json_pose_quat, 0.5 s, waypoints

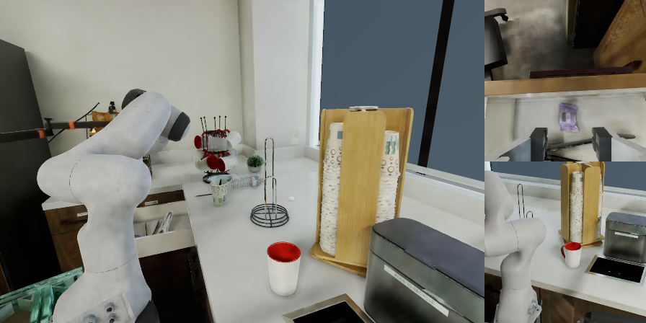R 123 603 -4, -20 6 -98, 33 94 -1, 39. Camera -14 -582 506, 55 80 -26, 82 -58 -4
{"arm": {"position": [0.123, 0.603, -0.004], "rotation": [0.104, -0.170, -0.980, -0.011], "gripper": 0.039}}

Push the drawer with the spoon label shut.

{"arm": {"position": [0.049, 0.623, 0.005], "rotation": [0.082, -0.178, -0.981, -0.008], "gripper": 0.024}}
